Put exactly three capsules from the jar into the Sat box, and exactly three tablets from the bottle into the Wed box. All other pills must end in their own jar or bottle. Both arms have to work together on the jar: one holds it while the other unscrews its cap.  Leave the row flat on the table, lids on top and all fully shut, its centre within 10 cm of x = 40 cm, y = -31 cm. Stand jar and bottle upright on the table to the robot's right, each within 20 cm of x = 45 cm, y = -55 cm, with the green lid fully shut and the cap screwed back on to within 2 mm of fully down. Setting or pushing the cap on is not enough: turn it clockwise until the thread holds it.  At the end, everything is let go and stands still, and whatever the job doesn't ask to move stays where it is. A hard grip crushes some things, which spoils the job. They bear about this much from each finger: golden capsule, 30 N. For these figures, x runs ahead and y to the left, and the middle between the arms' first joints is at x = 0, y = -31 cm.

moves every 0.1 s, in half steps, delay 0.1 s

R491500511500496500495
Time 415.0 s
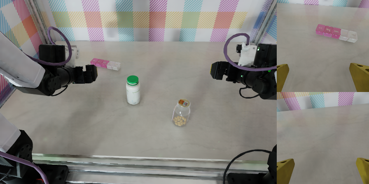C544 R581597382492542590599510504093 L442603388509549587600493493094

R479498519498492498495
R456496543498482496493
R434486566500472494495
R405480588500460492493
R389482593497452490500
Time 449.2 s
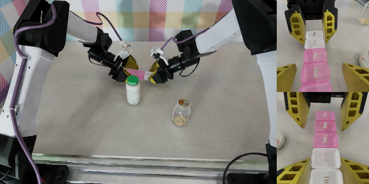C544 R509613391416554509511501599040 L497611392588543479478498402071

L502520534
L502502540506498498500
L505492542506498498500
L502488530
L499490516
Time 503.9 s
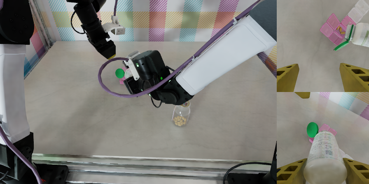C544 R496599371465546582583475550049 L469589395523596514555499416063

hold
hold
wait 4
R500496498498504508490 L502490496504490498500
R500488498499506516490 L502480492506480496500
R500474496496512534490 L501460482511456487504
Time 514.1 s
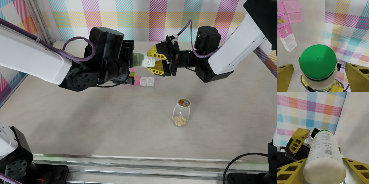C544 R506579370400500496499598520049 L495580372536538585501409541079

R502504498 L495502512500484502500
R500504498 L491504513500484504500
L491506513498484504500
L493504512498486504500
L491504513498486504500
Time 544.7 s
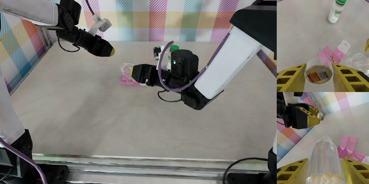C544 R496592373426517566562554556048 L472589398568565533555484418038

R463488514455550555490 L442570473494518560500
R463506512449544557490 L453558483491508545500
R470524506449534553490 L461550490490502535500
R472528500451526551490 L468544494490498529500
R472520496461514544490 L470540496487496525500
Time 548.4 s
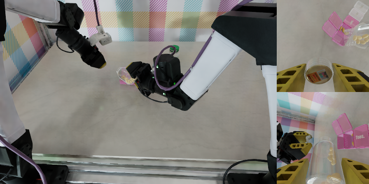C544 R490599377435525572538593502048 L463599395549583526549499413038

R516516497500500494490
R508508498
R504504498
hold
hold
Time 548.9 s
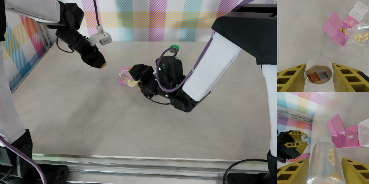C544 R493601376436527571541591502048 L463599395549583526549499413038

hold
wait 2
R498498500515494475490
R496494498531488450490
R494492498544482429490
R492484500551480419490
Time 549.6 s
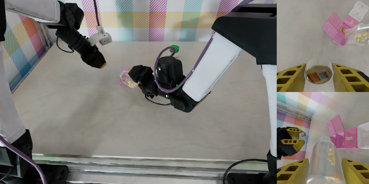C544 R493603376436530571552585511048 L463599395549583526549499413038

R488468505557476416490
R486466505559476414490
R488468503561474412490
R488468503561474414490
R490470501561472414490
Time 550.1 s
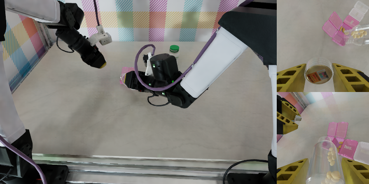C544 R492604376440537571579543544048 L463599395549583526549499413038

R492470502561472414490
R494472502563472414490
R494472500563472416490
R494474500565472416490
R494476500565474418490
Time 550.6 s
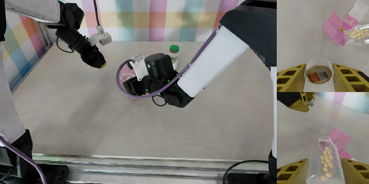C544 R491604375444540573573483566048 L463599395549583526549499413038

R492476500567474418490
R492478500569474420490
R492480502551482443490
R494482504534492466490
R498488502517498483490
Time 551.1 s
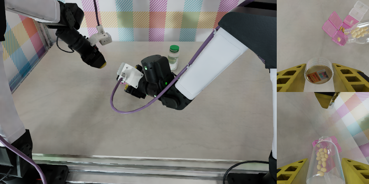C544 R491602375447537576544435562048 L463599395549583526549499413038

R496490502509502491490
R496492500506502498490
R494492500
R494492498
R496494500
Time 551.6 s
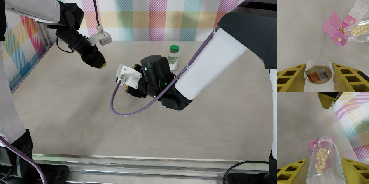C544 R491601375449536578537427558048 L463599395549583526549499413038

R498496502
R498496504
R498496502
R498496502
R498496502
R498496502
R498496502
R498496502
R498496502
R498496502
R498496502
hold
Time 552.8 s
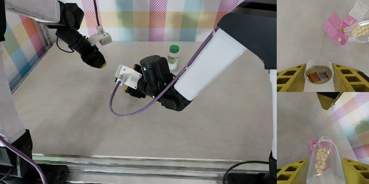C544 R491601375449535578537427557048 L463599395549583526549499413038

hold
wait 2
R498498500481510521490
R498496502466520540490
R500496502453526557490
R504500500444530564490
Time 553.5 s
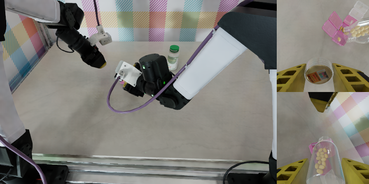C544 R490600376449535579549436560048 L463599395549583526549499413038

R508502498442532566490
R506498496440534570490
R506492496442536574490
R506488498444536575490
R506484498461526554490
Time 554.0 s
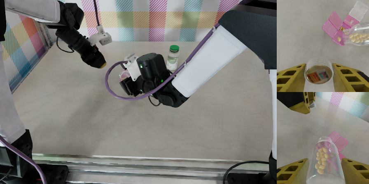C544 R490602376450539577579483559048 L463599395549583526549499413038

R506480498476516534490
R506480500487508517490
R504478500492504508490
R504478500496500506490
R504478500
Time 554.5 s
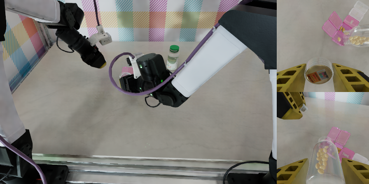C544 R490603375451540577585505552048 L463599395549583526549499413038

R504480500
R504488500
R504498498
R504506498
R504506498
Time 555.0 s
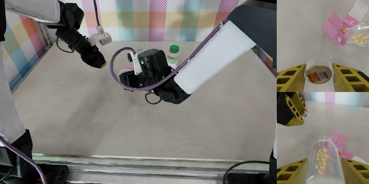C544 R490599376449539577585507552048 L463599395549583526549499413038

R502504498
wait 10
R502502498485512523490
R502502500471524546490
R502502500460532569490
R504502502455538581490
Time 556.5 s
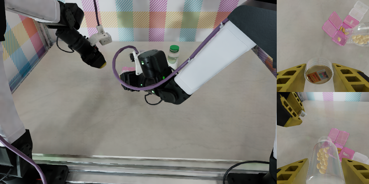C544 R490600375450540576586519547048 L463599395549583526549499413038

R504502502453540587490
R500500504454540593490
R500502504456538595490
R500508504456538597490
R500514506468528570490
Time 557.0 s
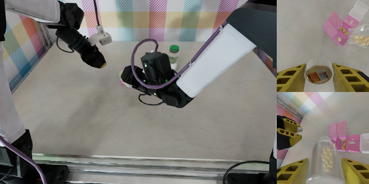C544 R491599374448535578571569516048 L463599395549583526549499413038

R500520506479518545490
R500522506487510523490
R502522504493506512490
R502526504494504504490
R502530504494504502490
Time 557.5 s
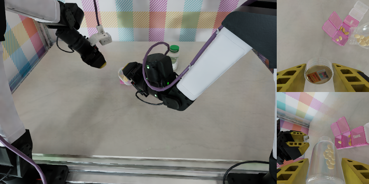C544 R490597375447530579553585503048 L463599395549583526549499413038

R504528502
R504516504
R502502504
R502498504
hold
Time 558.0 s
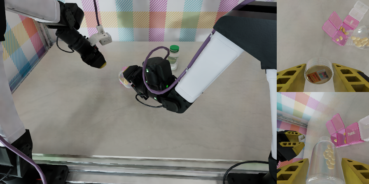C544 R490601375447532579552586500048 L463599395549583526549499413038

hold
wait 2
R500498502513494475490
R500496502523486453490
R498494502532476434490
R496492502537472424490
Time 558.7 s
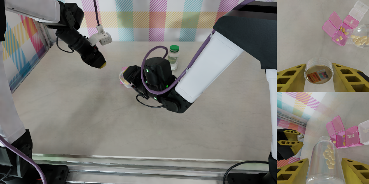C544 R491602375448533579560580506048 L463599395549583526549499413038

R492482504541468419490
R488472505543466419490
R490470503545464419490
R494470500545462419490
R494470498547462419490
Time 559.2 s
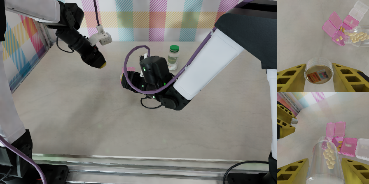C544 R491604375450538578584542533048 L463599395549583526549499413038

R492472498547462419490
R492472498534470440490
R492472498524480460490
R494472498513488477490
R492472498507492488490
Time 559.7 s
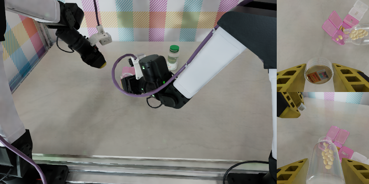C544 R491604375450540577585504553048 L463599395549583526549499413038

R492472498506494492490
R492472498504496494490
R494474498
R494476500
R494480502
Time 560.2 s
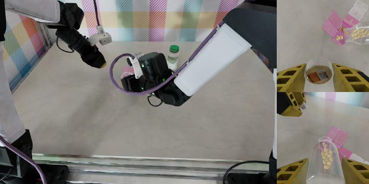C544 R491603375451541577584498555048 L463599395549583526549499413038

R496488502
R498494500
R498496500
R498496500
R498496500
R498496500
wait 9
R500488498502498502490 L506500504498494492500
R500476498506498504490 L510498507495488486500
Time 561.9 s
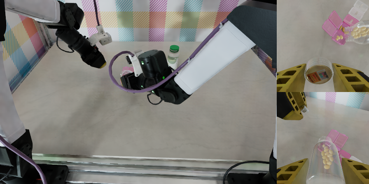C544 R491601376451541577584498555048 L463599395549583526549499413038

R506458494510492507490 L523496515492476468500
R509446491513486509490 L535492522487466453500
R523440485515470511490 L548484525480454433500
R531444478517458509490 L554472533477448419500
R543456477514442507490 L554462529470448410500
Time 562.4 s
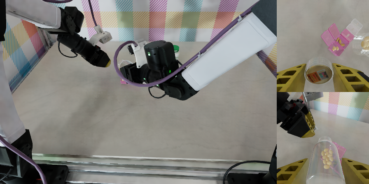C544 R490589375445531577581500558048 L467599395558576529559485421038

R538464470512428505490 L556448525466452404500
R532476460508414504490 L553432511460462402500
R525486448506406504490 L548420497456472400500
R520500441502398502490 L540414474448486405500
R516506437500394500490 L533410454442496407500
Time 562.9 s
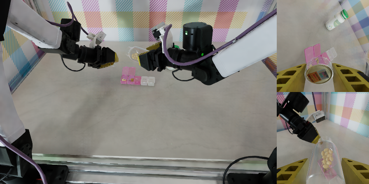C544 R503577377418519555555498583048 L477596394583545533556430455038

R510508441498400500490 L526412430437510416500
R509524443494406498490 L521414411433520424500
R507554443484424495490 L522422404438528438500
R509566447478438493490 L522430402443532447500
R509564455476458493490 L527442420458530462500
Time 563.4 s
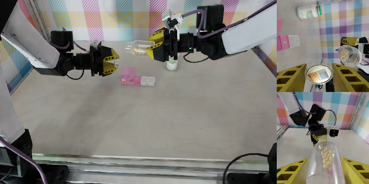C544 R505569374402515513511489599048 L482586379597513519514401495038

R510558465476472495490 L532456434468526474500
R510554473476482495490 L534476458481520485500
R511552479476488495490 L528498474488512493500
R509550485478490497490 L517510491492504496500
R509546487478490497490 L510518497492500498500
